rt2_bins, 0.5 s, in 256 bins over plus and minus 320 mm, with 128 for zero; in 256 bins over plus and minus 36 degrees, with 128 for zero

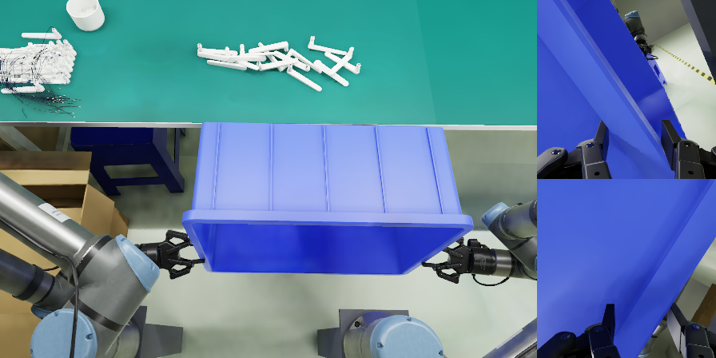R 240 -514 521, 11 98 -15, -88 3 -48, 47. L 239 133 521, 10 -99 -2, -88 -8 -47, 46. Camera 20 -44 1694, 36 -1 -93, 1 -100 2

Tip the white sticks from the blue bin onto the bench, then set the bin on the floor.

0 127 122 118 129 130 129 186 127 122 118 129 130 128 184
